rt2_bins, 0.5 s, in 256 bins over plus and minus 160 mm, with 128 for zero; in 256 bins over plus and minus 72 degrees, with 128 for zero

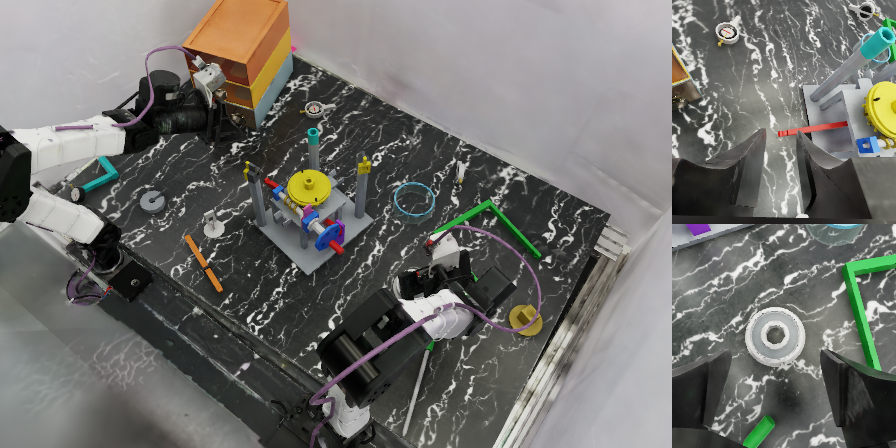R 342 -274 78, 45 71 -53, 85 -53 1, 89. L 358 228 174, 84 -38 -38, -29 -92 27, 30. Camera -167 -423 1105, 42 31 -85, 60 -80 1

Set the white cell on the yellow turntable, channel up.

0 128 128 128 128 129 128 4 128 128 128 128 128 128 170
